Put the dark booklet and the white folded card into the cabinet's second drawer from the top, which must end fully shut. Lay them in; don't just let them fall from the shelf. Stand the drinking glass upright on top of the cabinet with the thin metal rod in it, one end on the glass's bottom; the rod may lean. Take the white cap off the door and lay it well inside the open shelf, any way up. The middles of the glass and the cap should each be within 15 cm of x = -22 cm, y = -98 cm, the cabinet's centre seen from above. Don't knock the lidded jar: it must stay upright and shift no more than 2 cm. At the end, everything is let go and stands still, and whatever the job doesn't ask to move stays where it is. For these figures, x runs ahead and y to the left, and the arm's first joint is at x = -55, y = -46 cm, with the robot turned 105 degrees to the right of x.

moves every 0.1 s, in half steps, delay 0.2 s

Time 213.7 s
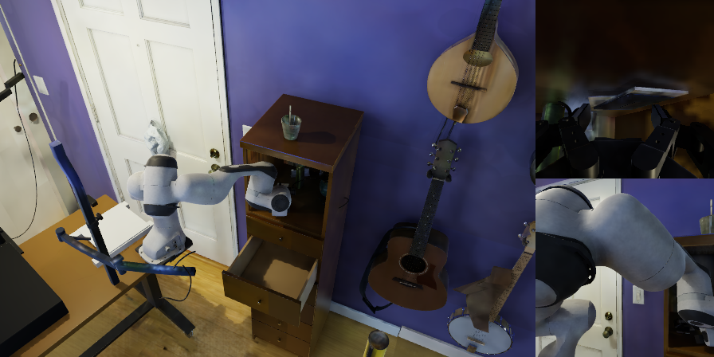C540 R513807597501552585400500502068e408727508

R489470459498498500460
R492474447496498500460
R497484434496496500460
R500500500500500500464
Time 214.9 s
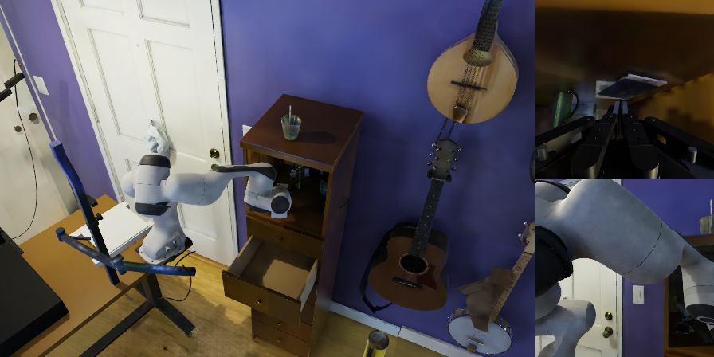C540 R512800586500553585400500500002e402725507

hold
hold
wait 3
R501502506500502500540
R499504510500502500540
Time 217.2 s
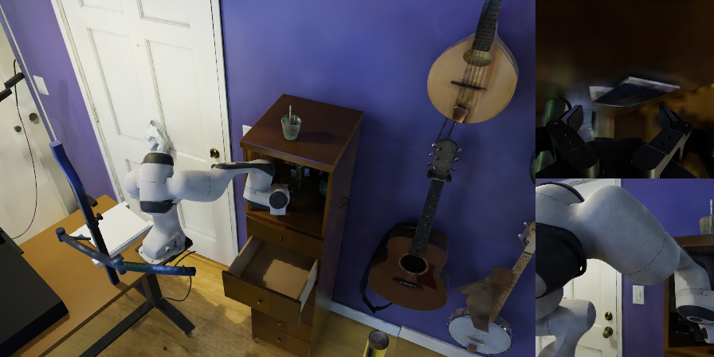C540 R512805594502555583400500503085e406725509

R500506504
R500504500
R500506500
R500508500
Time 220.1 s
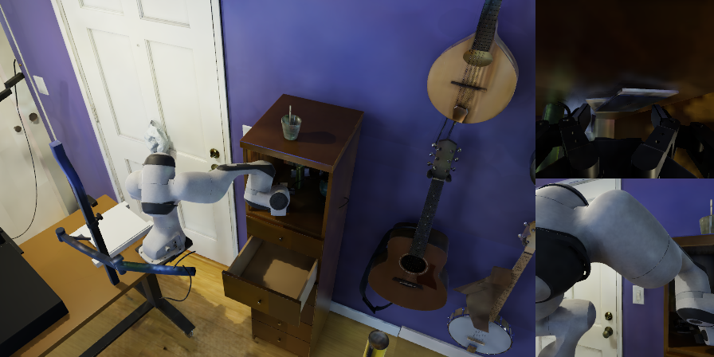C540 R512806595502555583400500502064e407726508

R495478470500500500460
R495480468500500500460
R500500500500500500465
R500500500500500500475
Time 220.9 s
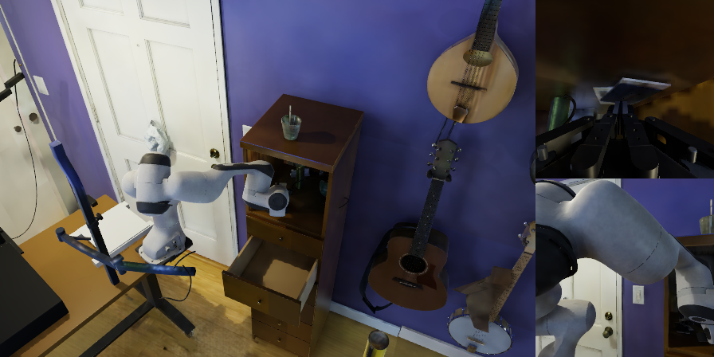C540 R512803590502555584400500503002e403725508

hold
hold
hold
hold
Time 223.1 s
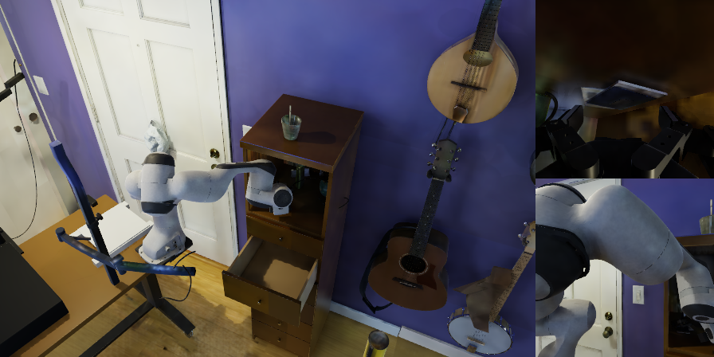C540 R509806594493558581401506487085e407725509

R500510500
R500510502
R500510502
R506506497
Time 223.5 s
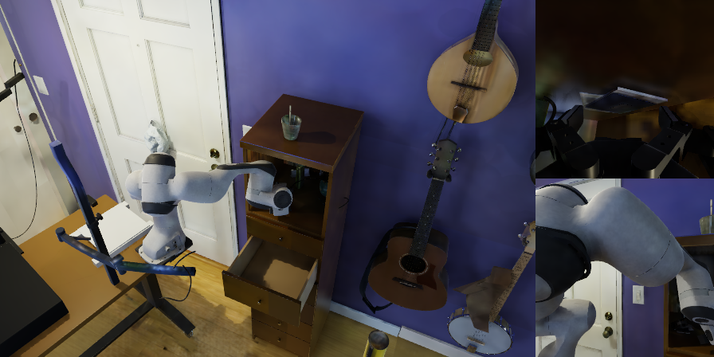C540 R508807594493558581401506487085e407726508

R500500500
hold
hold
hold
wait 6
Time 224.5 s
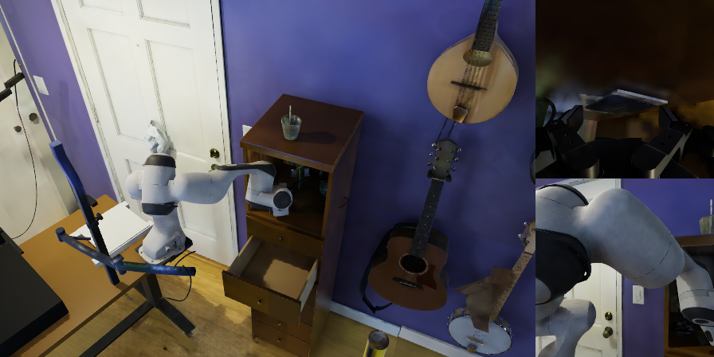C540 R509807594493558582401506487085e407726508

hold
R508500495500500500490
R517502488500500500490
R524502483500500500493
R530504481
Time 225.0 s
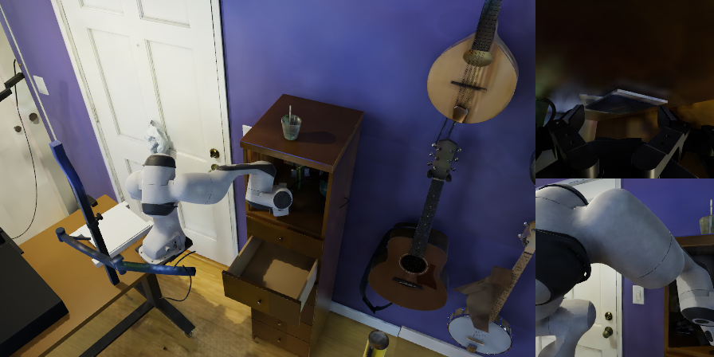C540 R509807593493557582401506488075e408727508

R528504479
R530504477
R520500482
R517498486
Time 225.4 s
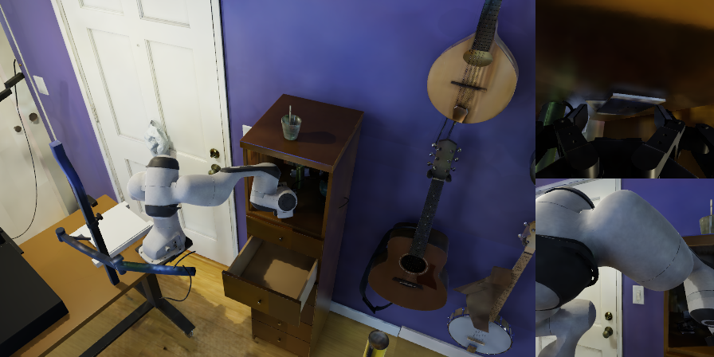C540 R514807590493557582401506488075e410728508

R503492488496502502500
R491488491493502507500
R485488488489504509500
R484492484489506509500
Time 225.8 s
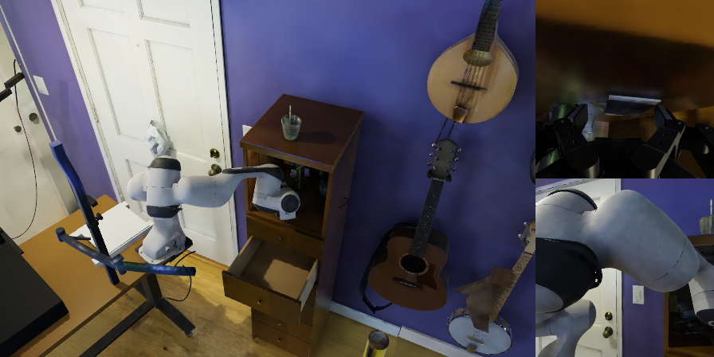C540 R516806588494558581401505489075e411728508

R491496489494504505500
R496498496
hold
hold
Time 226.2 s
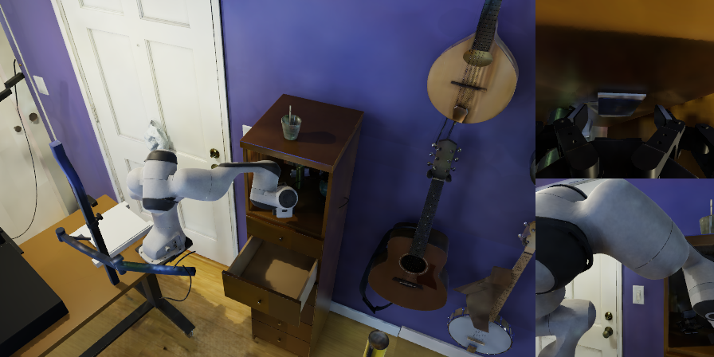C540 R513805586493563578400500492075e408724511

hold
hold
hold
hold
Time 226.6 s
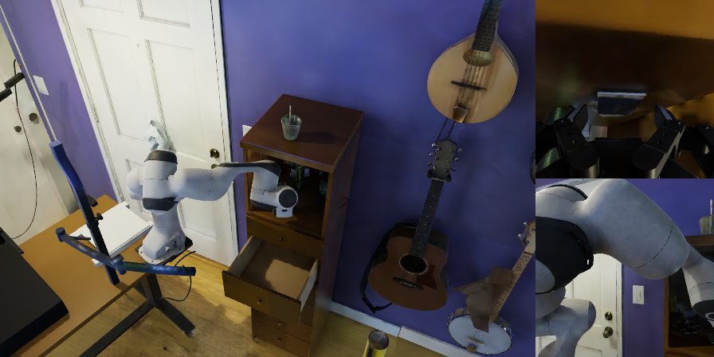C540 R513805586493562578400500492075e408724511

hold
R500502504500508500493
R501506508500516500493
R499508510500518500495
R497506510500516500500
R503504506502510500500
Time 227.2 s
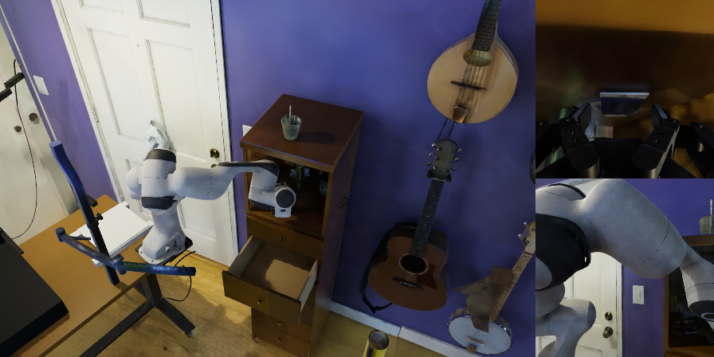C540 R514806587498562578400499498068e407723511

R500504504
R498506502
R502506502
R502508502
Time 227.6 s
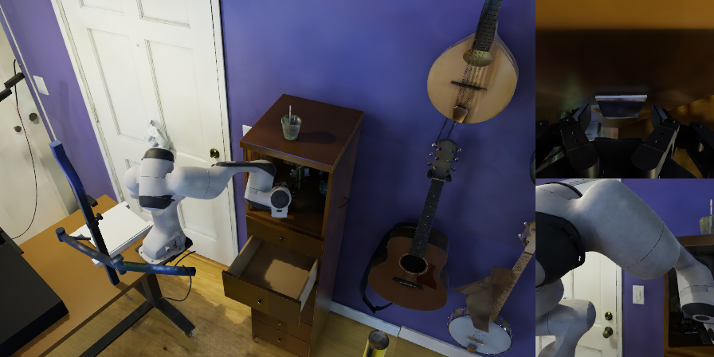C540 R514807588502562579400499504068e405722511

R502508502
R500506502
R500506502
R500506500
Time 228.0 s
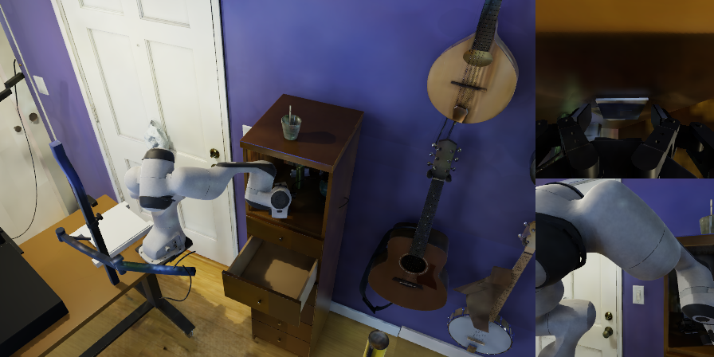C540 R514808588502562579400499504068e406722511

R500506500
R500500500
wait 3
R500500500500500500487
R500500500500500500487
R498500500500500500460
R494504503500498502460
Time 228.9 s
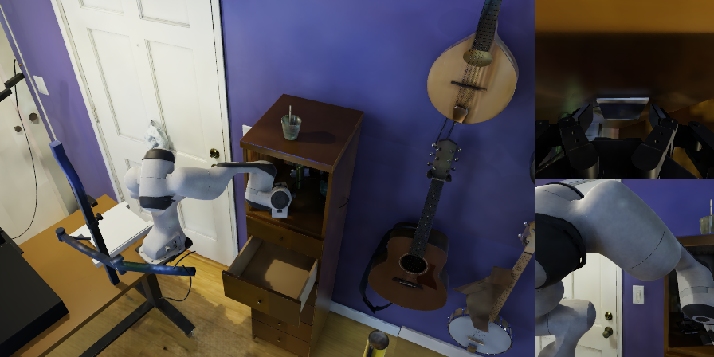C540 R514807588503562579400499504060e406722511

R494504505500498502460
R494506505500498502460
R494506505500500502460
R494506505500500500460
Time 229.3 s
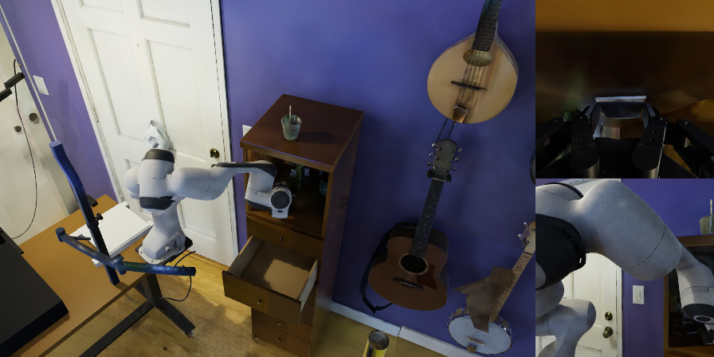C540 R515807587503561579400500504049e406723511

R494506503
R494506503
R494506503
R494504503
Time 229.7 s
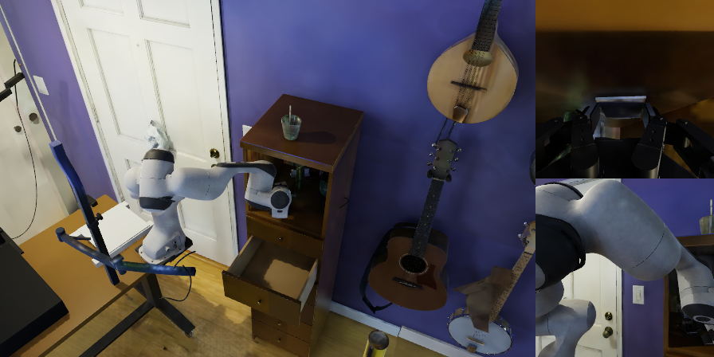C540 R515807587503561579400500504049e405723511

R494492501
R492478499
R494470483498498502490
R500466464
R497474438498496500490
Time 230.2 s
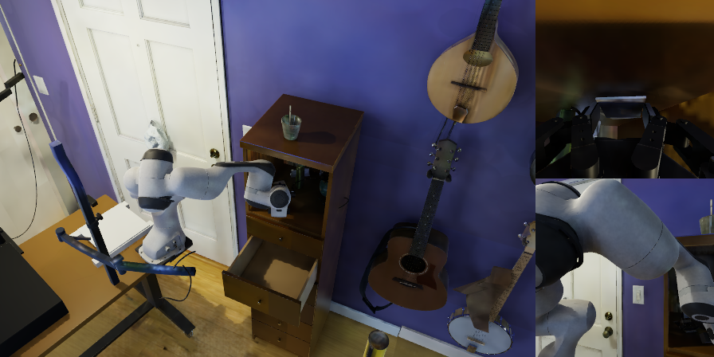C540 R513805588502561579400499503049e404722511

R496478424498496500490
R492480406496496500490
R495476400496494500490
R493476398496494500490
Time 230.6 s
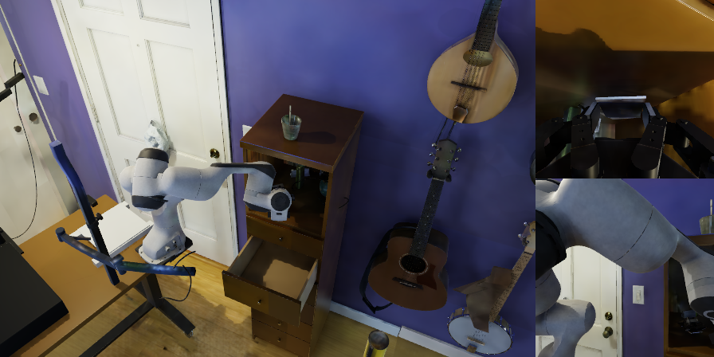C540 R512801575500563578400498501049e400721510

R495474396498494502490
R492476394498494500490
R492476394496492500490
R494474394496494500490
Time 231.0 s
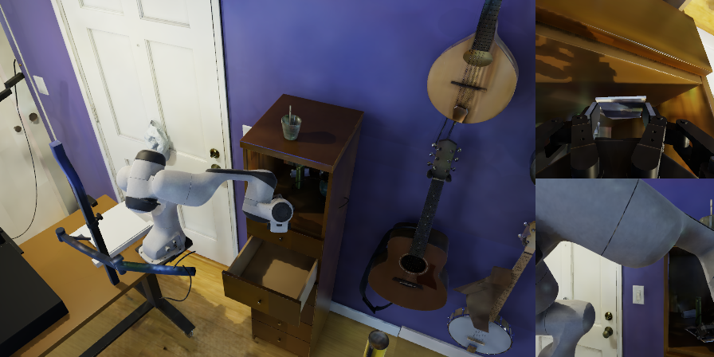C540 R509797551496565576400497497049e396723508

R495474396496494502490
R494482394496492500490
R492490394494488501490
R492514406492486499490
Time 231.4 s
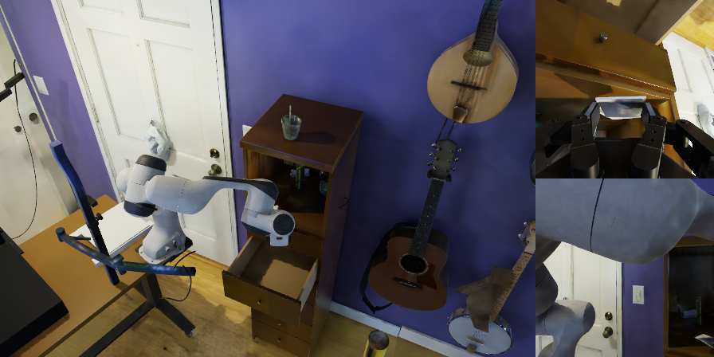C540 R507794532492568573400496493049e397726506

R493532418488484499490
R494564446486480498490
R494580464483478496490
R495594489483478494490
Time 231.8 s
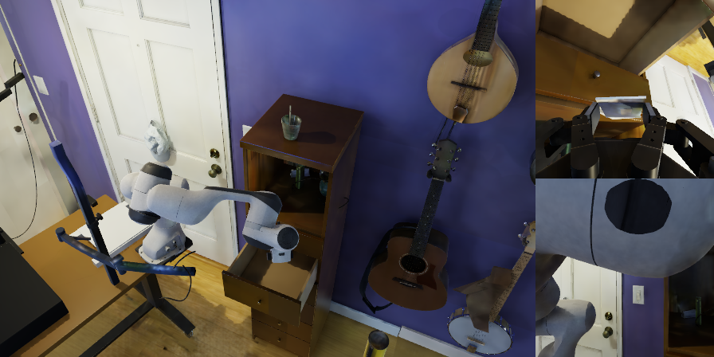C540 R504800514484573567402495483049e401731502

R496600500483480492490
R497600510483480492490
R499600512483480492490
R500596520489484495490
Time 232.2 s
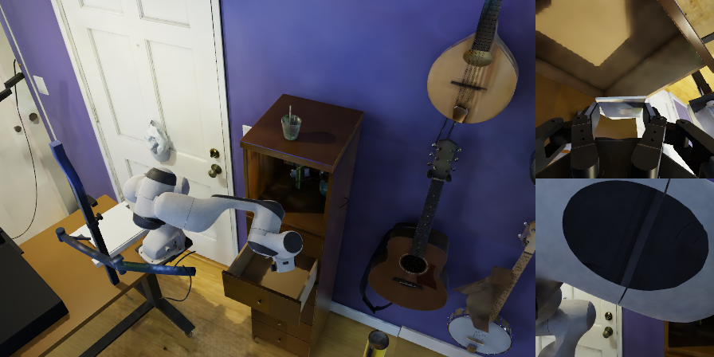C540 R502820512477581554406495468049e404735500

R501596528496488496490
R505598548506496499490
R507598564512500501490
R507584568516504502490
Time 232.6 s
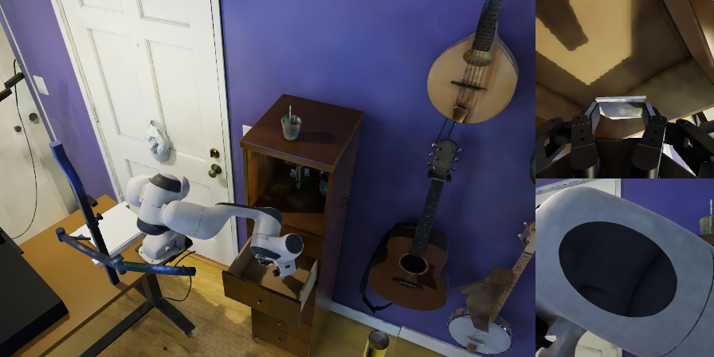C540 R501841518473584546410495457049e408741498

R510570559516506502490
R509556549516506502490
R511556547514506502490
R512554535510506501490
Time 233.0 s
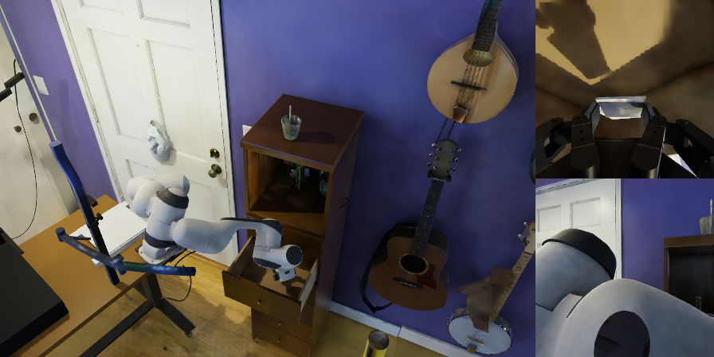C540 R501860534472577557409497459049e413754494

R513550523506504499490
R511538507
R510530503
R510514497
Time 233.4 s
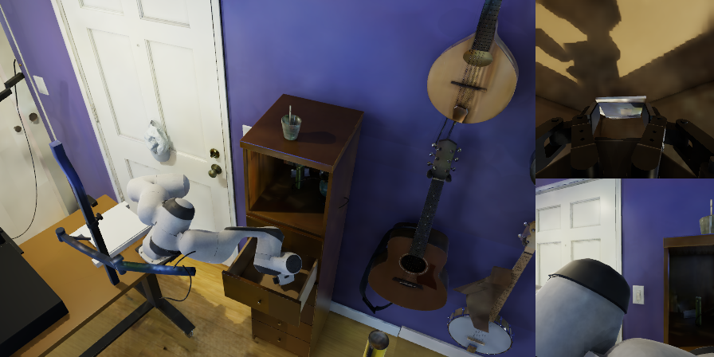C540 R502870540472574562408499461049e416762492

R508502495
R507494491
R505494493
R505494493
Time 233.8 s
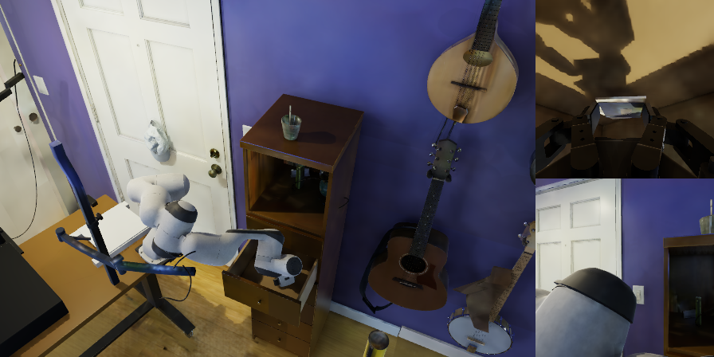C540 R503874541472574562408499461049e418765492

R505494493
R504496496
hold
hold
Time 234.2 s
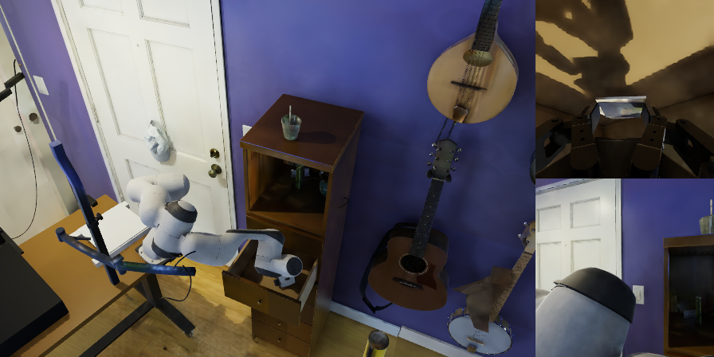C540 R503873541473574562408499461049e418765492

hold
R500512500
R500524500
R502534500
R504536502
R504520500
R502508500
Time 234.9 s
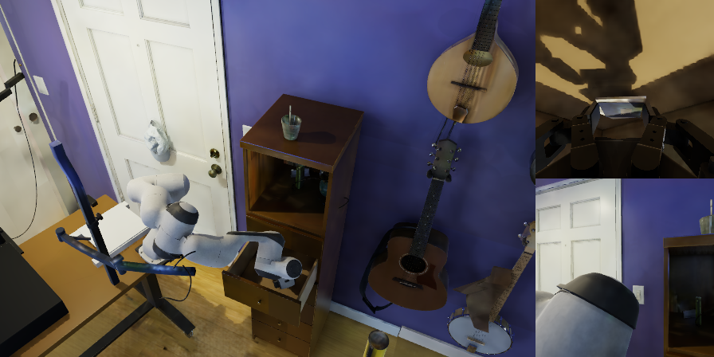C540 R503877541473574562408499461049e419766492

R502502500500500500514
R502502500500500500514
R502502500500500500514
R502502500500500500509
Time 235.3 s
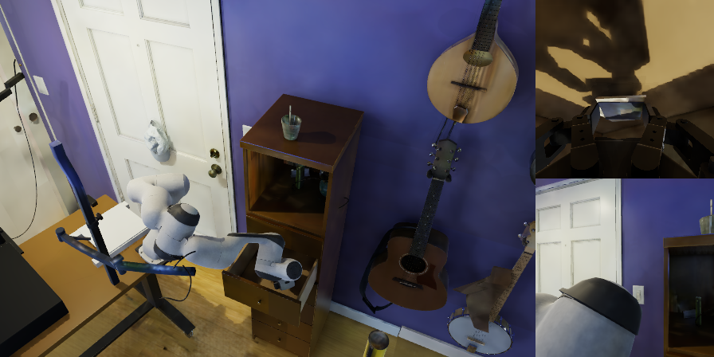C540 R503879540473574562408499461052e419768492

hold
hold
hold
hold
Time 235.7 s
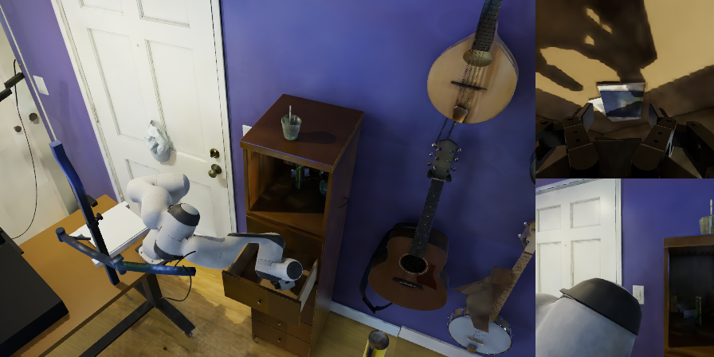C540 R504879541473573562408499461063e419767492

hold
R501486494492508499500
R503472490484516498500
R502452482475524493500
R498444480473526491500
R501444474473524489468
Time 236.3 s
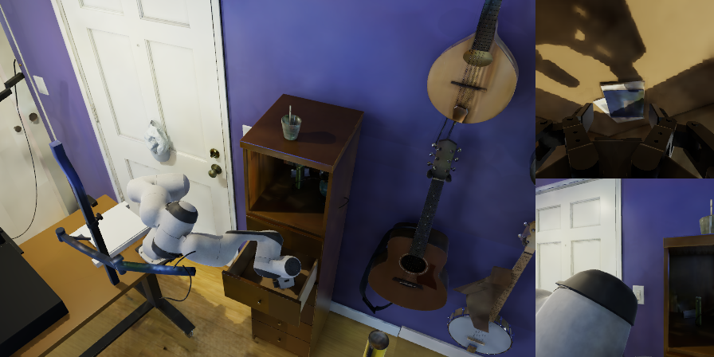C540 R505876539478578558405497468063e417763493

R503446470473522491468
R510440459470518487471
R511432451468516483481
R517418438467506477491
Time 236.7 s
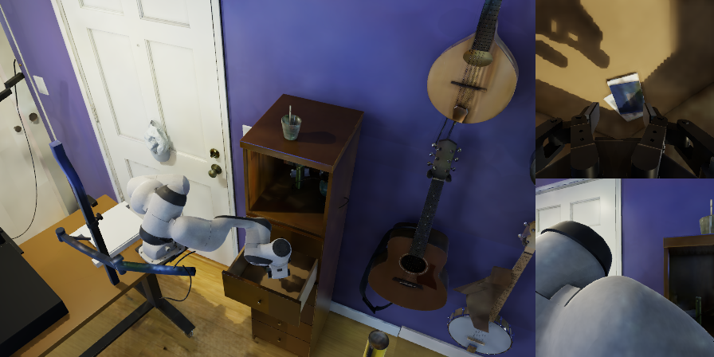C540 R507864532493590544401500485045e409746495

R523410431467494473500
R535412432468480469500
R539420437468470465500
R546434443460474468500
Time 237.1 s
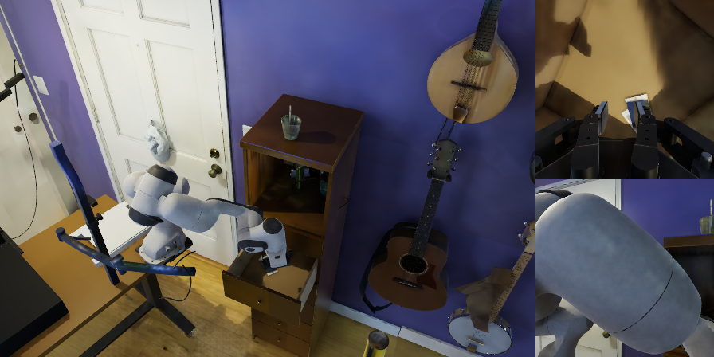C540 R513847518510597521402514483031e402731503

R548442440453482473500
R547454453447494480500
R548466459448504484500
R538486464454510485500
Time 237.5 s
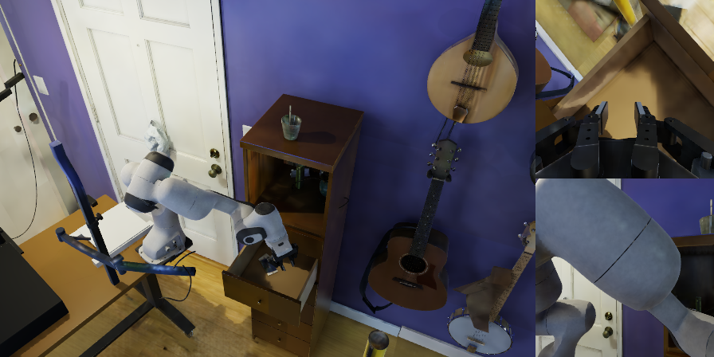C540 R523833505529595495411525461031e401722510

R533496468462510484500
R525502473468506481500
R521498476470504479500
R517488488475500477500
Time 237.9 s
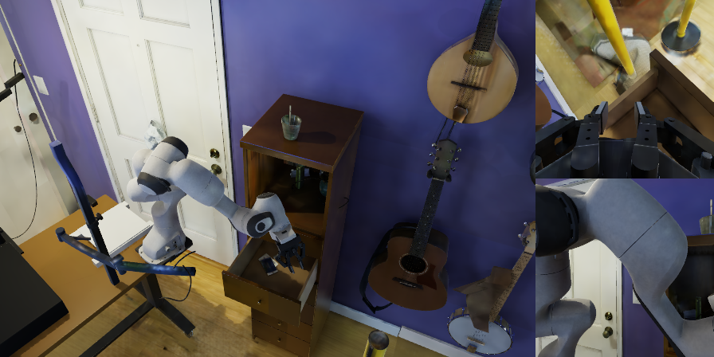C540 R531829498538585464412522458031e410715522

R514482496481494474500
R505474510491484473500
R498470518499476474500
R490452535510470477500
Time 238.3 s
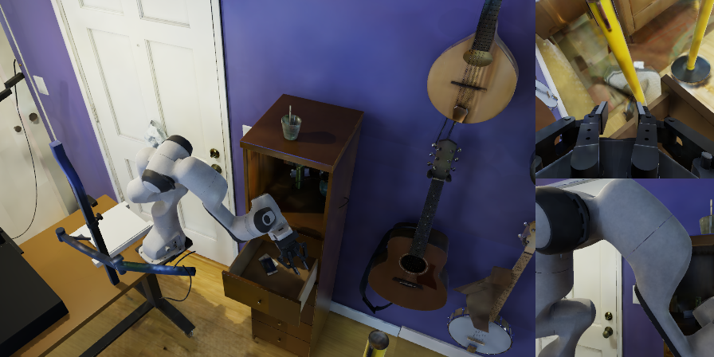C540 R535826496553571452417529452031e412715524

R489440545516464476500
R483426568522458483500
R483418580527458489500
R486416596527458493500
